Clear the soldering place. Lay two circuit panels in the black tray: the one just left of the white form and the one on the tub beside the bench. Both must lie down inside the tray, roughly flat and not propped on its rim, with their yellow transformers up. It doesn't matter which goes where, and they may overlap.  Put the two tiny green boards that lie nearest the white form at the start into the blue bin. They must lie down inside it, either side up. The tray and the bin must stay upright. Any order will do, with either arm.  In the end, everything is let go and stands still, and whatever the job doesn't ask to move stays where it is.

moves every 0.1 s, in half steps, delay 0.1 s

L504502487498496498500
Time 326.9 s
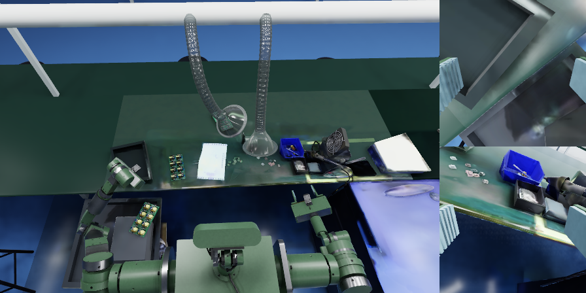C555 R604793391496538593594469516086e636804256 L404790405500595532575521438086e365782343

L507500472494494499500
L516502444487488498500e487486506
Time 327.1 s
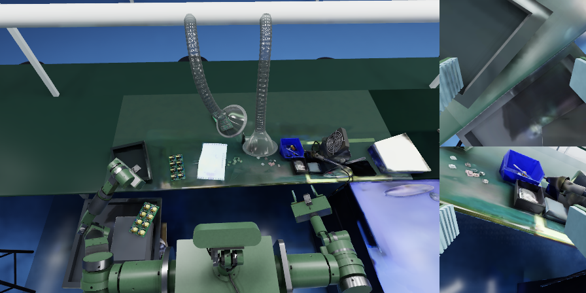C555 R604793391496538593594469516086e636804256 L405790403499595531578520440086e365782343

L525504422481480497500e487484506
L527506402477476496500
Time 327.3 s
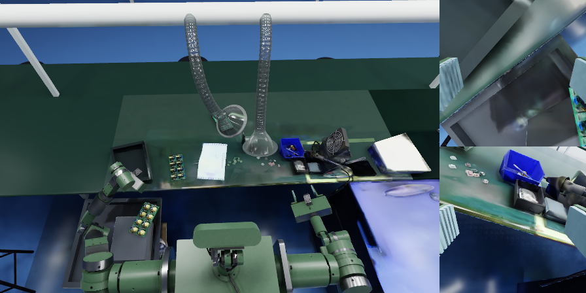C555 R604793391496538593594469516086e636804256 L407791394499597524583514446086e365782343

L533506390475476494500
L531512391475476496500e460466501
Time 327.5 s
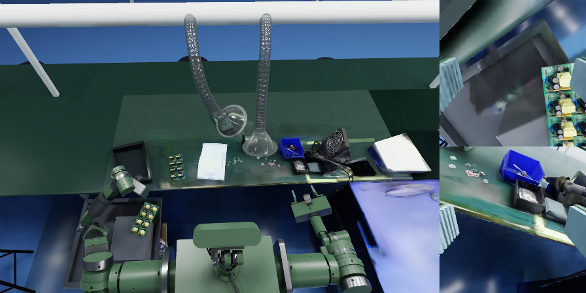C555 R604793391496538593594469516086e636804256 L412792383500599514588507453086e363780343

L528516393477478498500e467476496
L522522417484484499500
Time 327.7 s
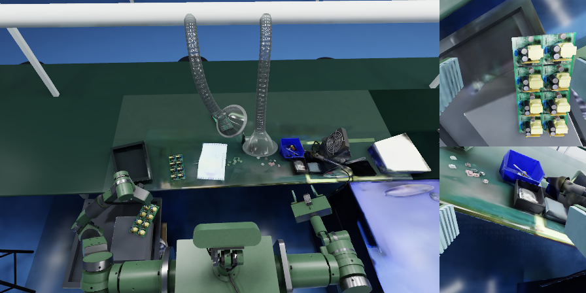C555 R604793391496538593594469516086e636804256 L415794372500600506592503462086e360778343

L516526440489490498500
L510526464494496499500e469486485
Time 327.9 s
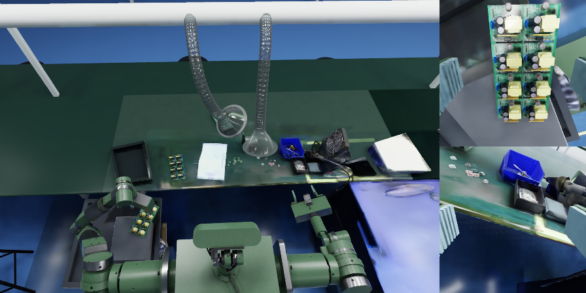C555 R604793391496538593594469516086e636804256 L417797365501600502594500466086e359778342

L504522479e455468490
L497508492
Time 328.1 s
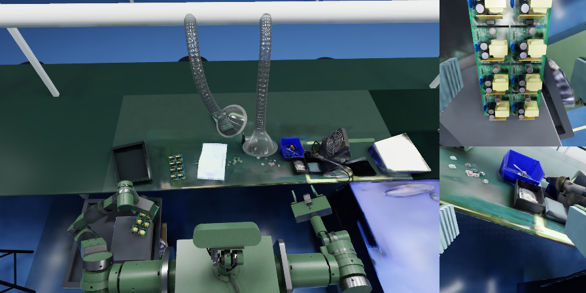C555 R604793391496538593594469516086e636804256 L418799363501600500594499466086e357777340

L497500496
hold
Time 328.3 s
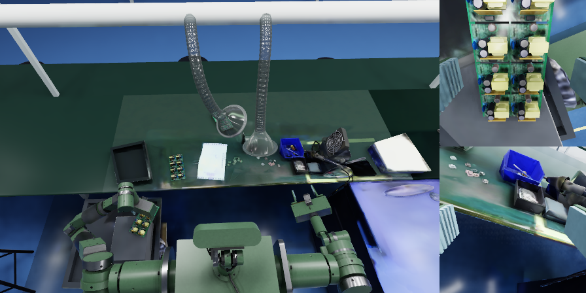C555 R604793391496538593594469516086e636804256 L418800362501600500594499465086e355776340

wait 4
L494510499
L491522497
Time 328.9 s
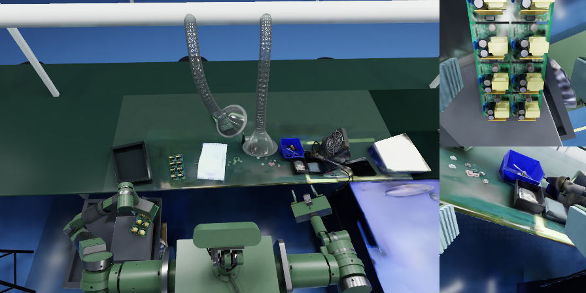C555 R604793391496538593594469516086e636804256 L417800362500600501594500466086e355776339

L493534497e459478477
L493542497e453468478
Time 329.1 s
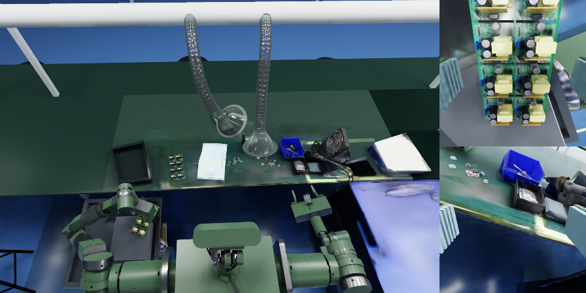C555 R604793391496538593594469516086e636804256 L417804361501600500594499465086e351775337

L492532499
L498524498
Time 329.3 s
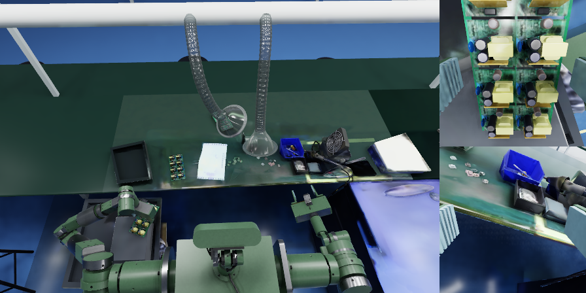C555 R604793391496538593594469516086e636804256 L416807362500600501594500465086e348773335

L500516500e485486497
L498510500e484482499
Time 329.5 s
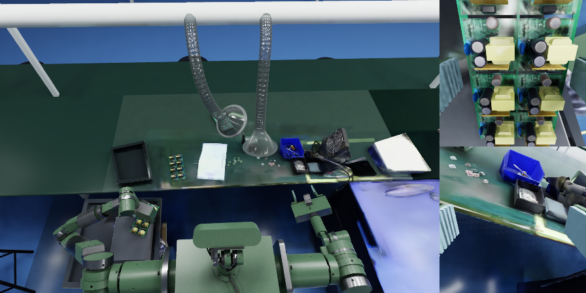C555 R604793391496538593594469516086e636804256 L417809361501600500594499465086e347772334

L496502501
hold
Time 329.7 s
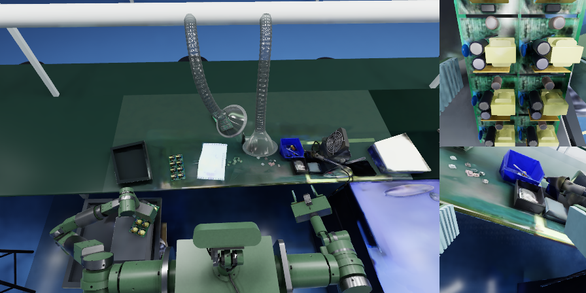C555 R604793391496538593594469516086e636804256 L416809362500600501594500466086e346771334

hold
hold
L500500500500500500480
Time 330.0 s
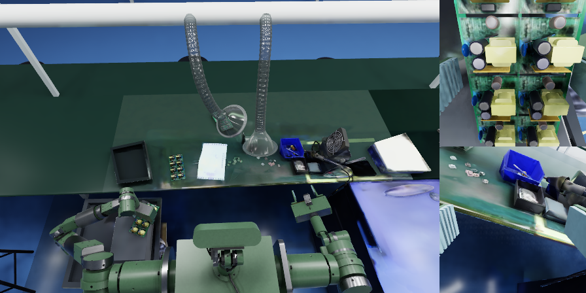C555 R604793391496538593594469516086e636804256 L416809362500600501594500466086e346771334

L500500500500500500480
L502500500500500500490
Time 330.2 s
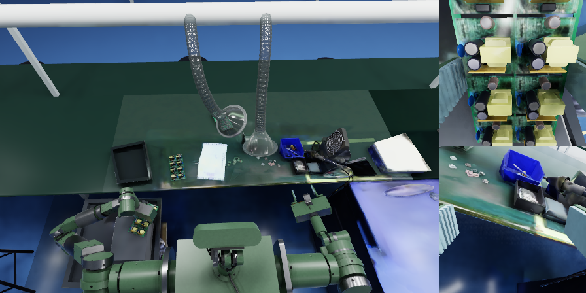C555 R604793391496538593594469516086e636804256 L416809362500600501594500465076e346771334

L500500500500500500490
L500500500500500500490
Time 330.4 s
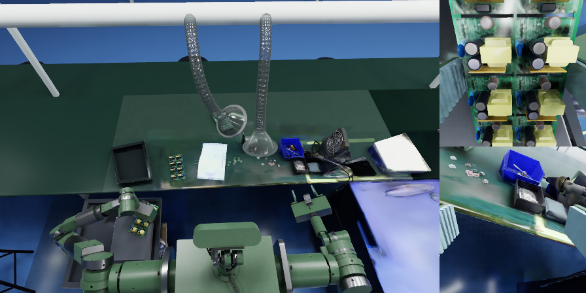C555 R604793391496538593594469516086e636804256 L416809362500600501594500465076e346771334

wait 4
L500490500500498500490
L498478502500496500490
L497452509500490500490
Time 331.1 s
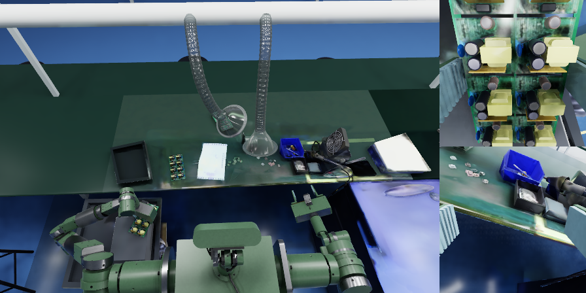C555 R604793391496538593594469516086e636804256 L416808362500600500594500467076e346770336

L496432513500484500490
L485434543502480500490e482426538
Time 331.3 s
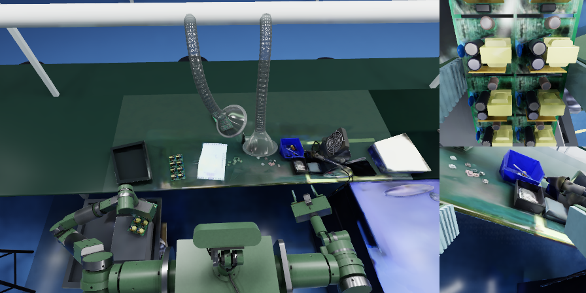C555 R604793391496538593594469516086e636804256 L416801363500600500596500473076e346766339

L476446571502476500490e475418531
L464468596500474502490
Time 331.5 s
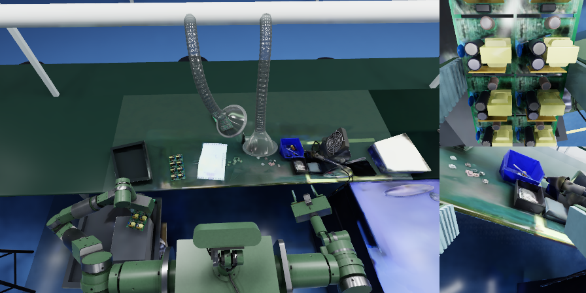C555 R604793391496538593594469516086e636804256 L413795370500600500598500481076e345760342

L462488608500476500490
L463496612502474500490
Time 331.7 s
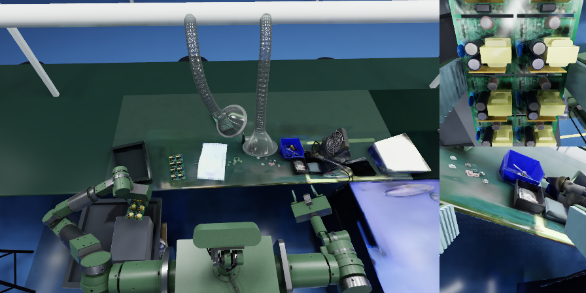C555 R604793391496538593594469516086e636804256 L409794381500600499599500490076e344756344

L463498612502474500490
L463498612500476500490e515476530
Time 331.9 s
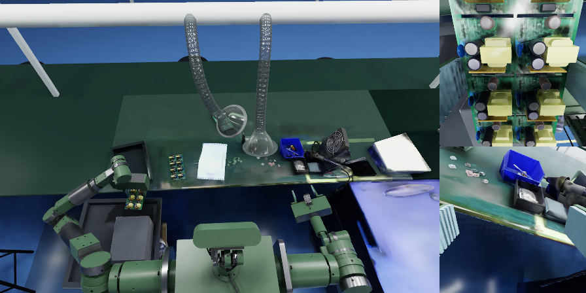C555 R604793391496538593594469516086e636804256 L405794393500600500600500500077e345754347

L463496612500476500490e520476535
L463496612500476500490
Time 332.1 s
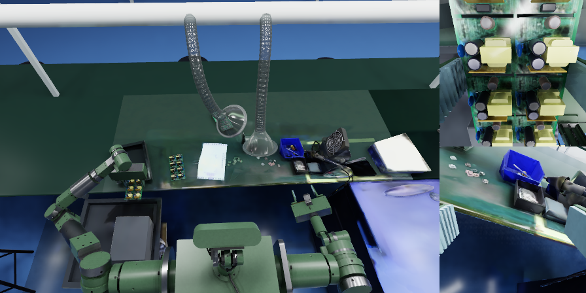C555 R604793391496538593594469516086e636804256 L401794405500600500600500509077e348752350

L463496612500476500490
L465498612502476500490
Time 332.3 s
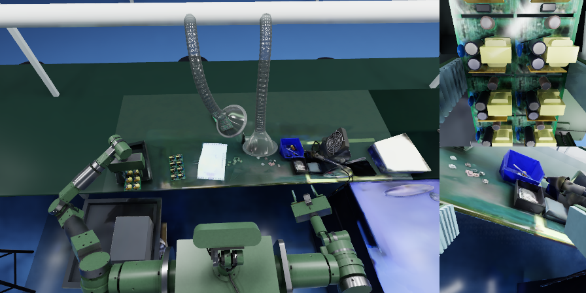C555 R604793391496538593594469516086e636804256 L397795416500600499598501517077e351750354

L465498612502476500490
L472520592500480500490
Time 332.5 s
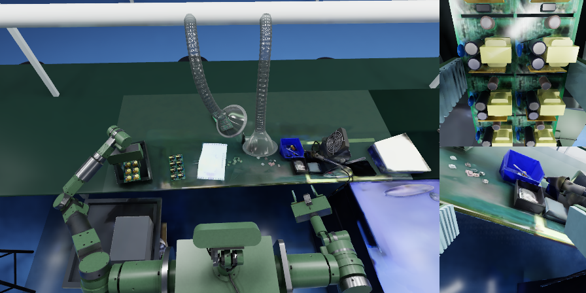C555 R604793391496538593594469516086e636804256 L393795428500600500596501526077e355748359

L479540575500484500490e548512530
L489562543500490500490e535532512
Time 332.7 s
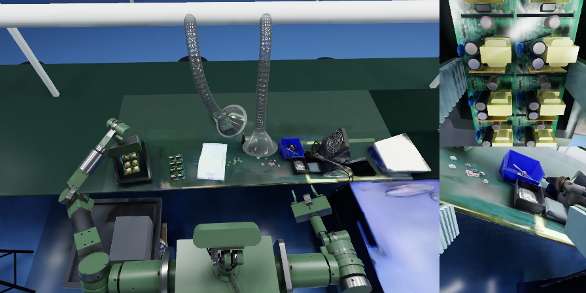C555 R604793391496538593594469516086e636804256 L390798437499600500595501532077e360748362

L499576516
L500562502
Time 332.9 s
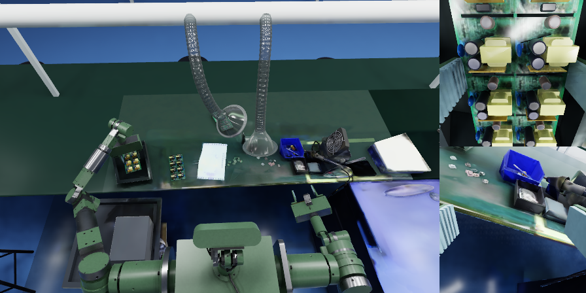C555 R604793391496538593594469516086e636804256 L390806439500600500594500534076e362751363

L500544500
L500530498
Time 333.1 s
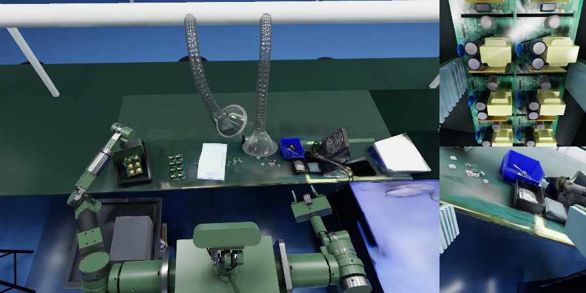C555 R604793391496538593594469516086e636804256 L390812438500600500594500534076e363754362

L500518500
L500508500
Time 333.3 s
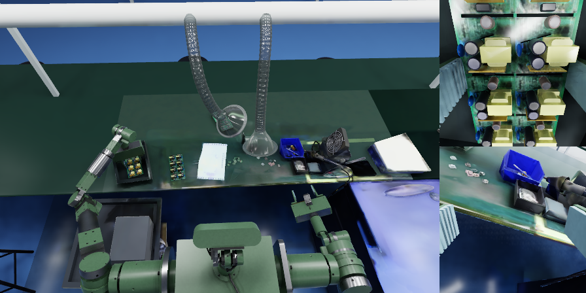C555 R604793391496538593594469516086e636804256 L390813438500600500594500533077e363755362

hold
hold
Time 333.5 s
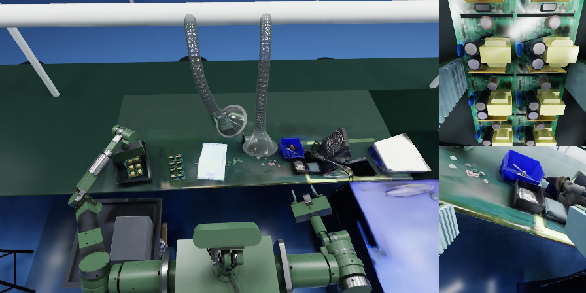C555 R604793391496538593594469516086e636804256 L390814438500600500594500533077e363755362

hold
L498500500500500500514
L500500500500500500510
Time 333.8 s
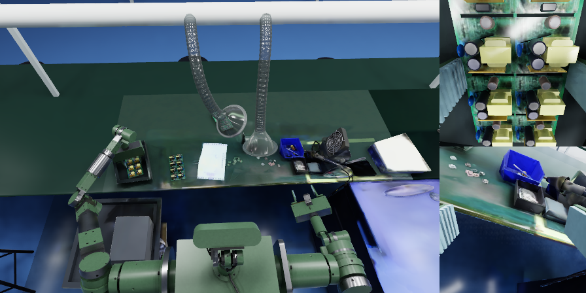C555 R604793391496538593594469516086e636804256 L390814438500600500594500533081e363755362

L500500500500500500505
hold
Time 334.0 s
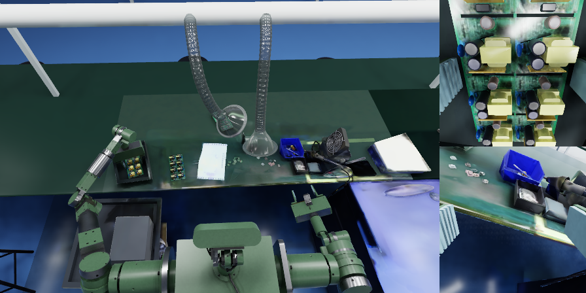C555 R604793391496538593594469516086e636804256 L390814438500600500594500533086e363755362

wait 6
L500486500
L500474500
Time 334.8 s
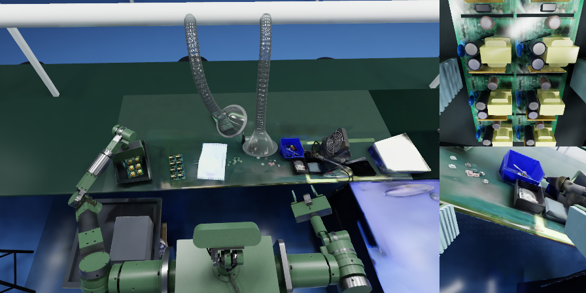C555 R604793391496538593594469516086e636804256 L390813439500600500594500534086e363754362

L502446500502504500500
L504424499500506500500
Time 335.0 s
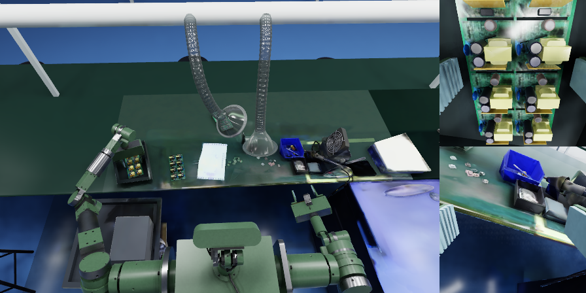C555 R604793391496538593594469516086e636804256 L390808439500600500595500533086e363752362

L526422499500506500500
L553432499500506500500
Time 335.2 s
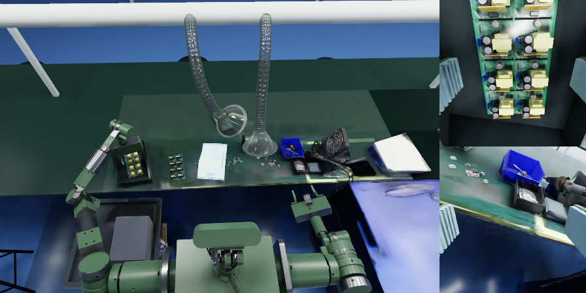C555 R604793391496538593594469516086e636804256 L391799439500600500595500531086e363749364

L585462497500508500500e547508526
L605486495502508500500e561524526
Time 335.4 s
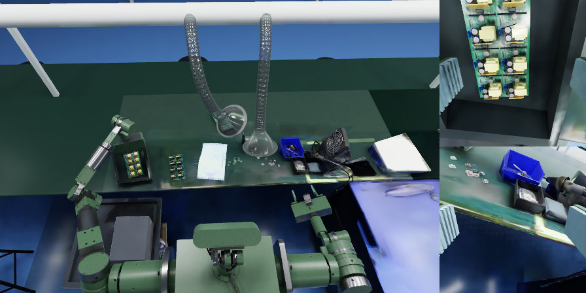C555 R604793391496538593594469516086e636804256 L400794439500600501596500529086e368749367

L616500491500508498500
L616502491500508500500
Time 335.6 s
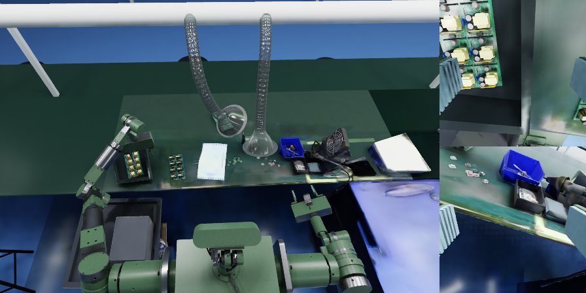C555 R604793391496538593594469516086e636804256 L412794438500600501597499526086e374751369

L617502493500508500500
L616502491500508500500
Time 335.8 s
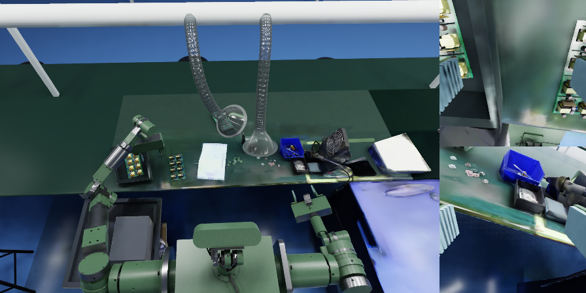C555 R604793391496538593594469516086e636804256 L424795437500600500597499523086e381752372

L612516492500506500500e580524516
L606526493500506500500e581528512
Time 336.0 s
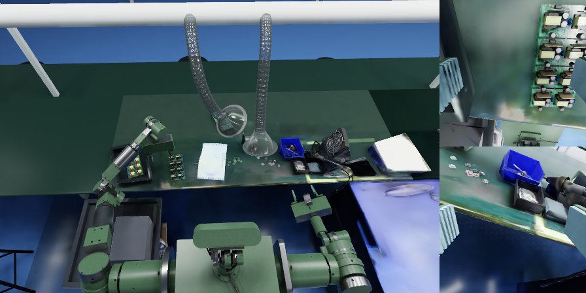C555 R604793391496538593594469516086e636804256 L436795436500600501598500521086e389753374

L580538492
L554542494
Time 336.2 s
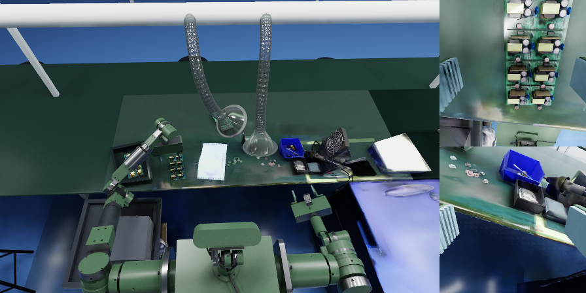C555 R604793391496538593594469516086e636804256 L446799435500600501598500519086e396756375

L530534497
L518524499
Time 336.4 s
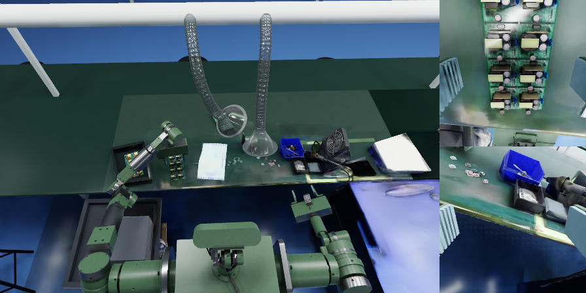C555 R604793391496538593594469516086e636804256 L449803435500600500598500519086e398758375

L508512501
L502504500
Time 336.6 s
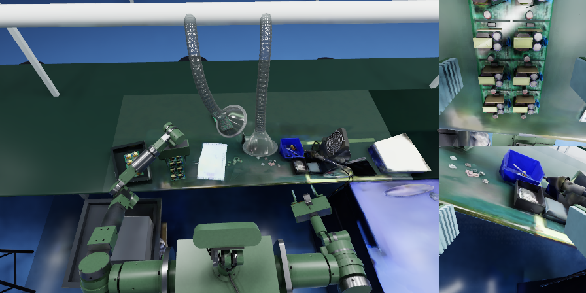C555 R604793391496538593594469516086e636804256 L449804435500600500598500520086e399758374

hold
hold
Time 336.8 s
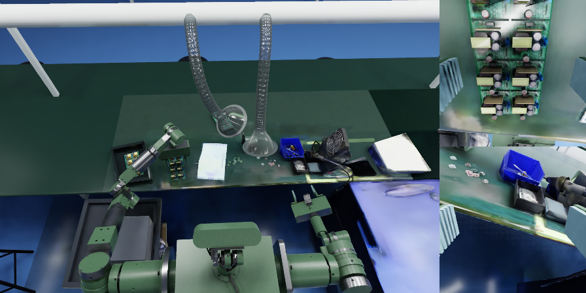C555 R604793391496538593594469516086e636804256 L449805435500600500598500520086e399759374

L496512499
L489522498500502500500
L489534496
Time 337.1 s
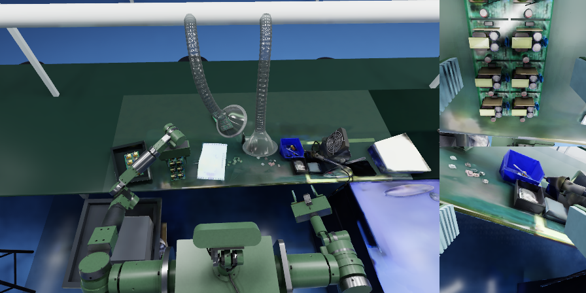C555 R604793391496538593594469516086e636804256 L449807435500600500598500519086e399760374

L491542497
L496536499
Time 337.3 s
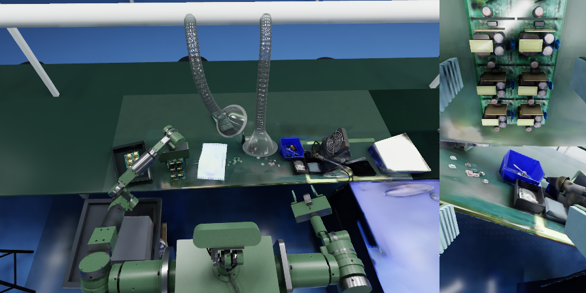C555 R604793391496538593594469516086e636804256 L448811434500600500598500519086e398761373

L498526498
L500516498
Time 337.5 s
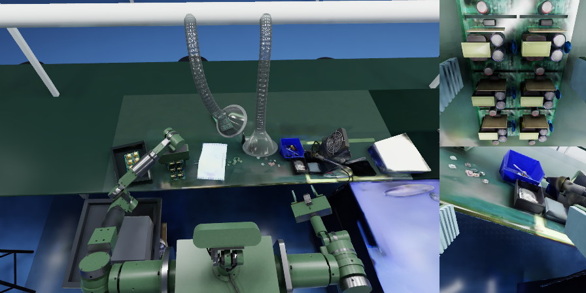C555 R604793391496538593594469516086e636804256 L448814434500600501598500519086e398763372

L500510500
L500504500
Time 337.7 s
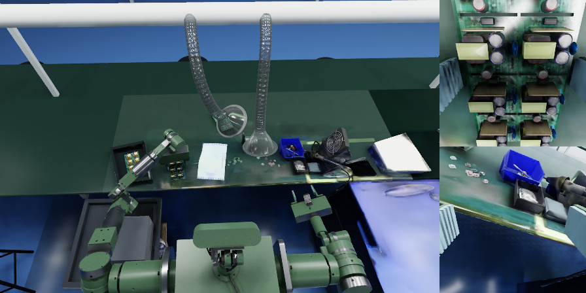C555 R604793391496538593594469516086e636804256 L448814434500600500598500519086e398763372

hold
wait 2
L500502500500502500480
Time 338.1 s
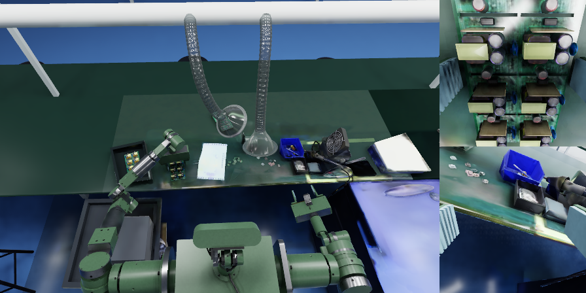C555 R604793391496538593594469516086e636804256 L448814434500600500598500519086e397763372

L500502500500502500480
L500502502500500498490
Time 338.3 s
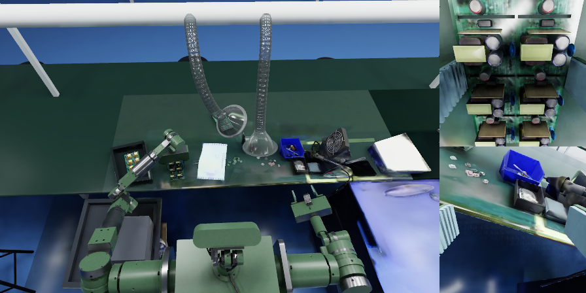C555 R604793391496538593594469516086e636804256 L447814434500600501598500519076e397763372

L500500500500500500490
L500500500500500500490
